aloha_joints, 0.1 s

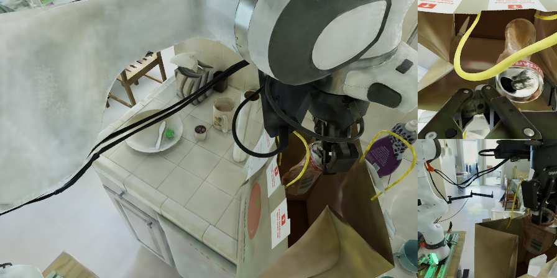R joints -28 -8 -1 -96 -6 98 33, 468 -293 395, 8 -18 -98, 88 48 -2, 52. Camera 138 -263 756, 55 33 -76, 52 -85 1
[-0.486, -0.132, -0.024, -1.673, -0.110, 1.702, 0.581, 0.59]

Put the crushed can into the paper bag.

[-0.487, -0.202, -0.027, -1.925, -0.086, 1.867, 0.610, 0.14]
